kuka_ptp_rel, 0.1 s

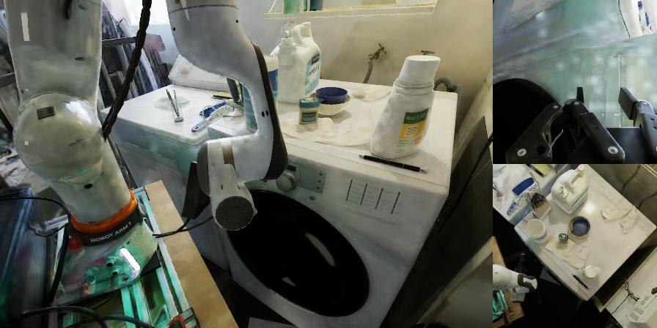R joints 4 20 -24 -161 90 107 -71, 303 89 -110, 29 85 -44, 47 27 84, 45. Camera 89 -482 354, 38 73 -57, 86 -51 -8

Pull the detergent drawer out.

PTP_REL {A1 0.04, A2 -0.03, A3 -0.06, A4 -0.04, A5 0.00, A6 -0.04, A7 -0.02}
GRIP(44.9)
